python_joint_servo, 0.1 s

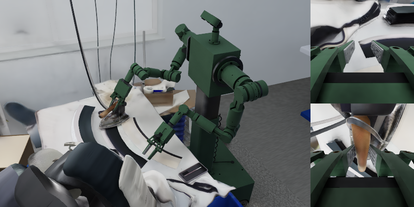R joints 143 -121 76 59 -26 -97 -12, 603 -230 117, 45 -12 -89, -51 78 -36, 33. L joints -85 -103 145 -102 58 86 -61, 515 248 69, 73 22 -64, 28 -96 0, 44. Camera 906 1477 1316, -28 -78 -56, -94 34 0
right.servo_j([2.493, -2.111, 1.324, 1.029, -0.454, -1.687, -0.218])
right.gripper.move(0.033)
left.servo_j([-1.477, -1.793, 2.530, -1.785, 1.005, 1.503, -1.062])
left.gripper.move(0.044)

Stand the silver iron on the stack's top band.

right.servo_j([2.481, -2.090, 1.287, 1.031, -0.424, -1.678, -0.196])
right.gripper.move(0.000)
left.gripper.move(0.045)
